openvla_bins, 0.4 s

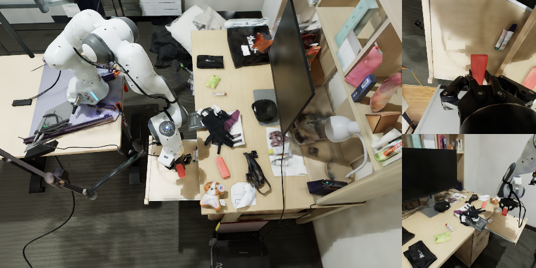R -106 173 1307, 8 57 82, 96 -27 9, 39. Camera 1275, 1 -44 -90

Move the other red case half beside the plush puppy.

174 125 121 129 137 147 0
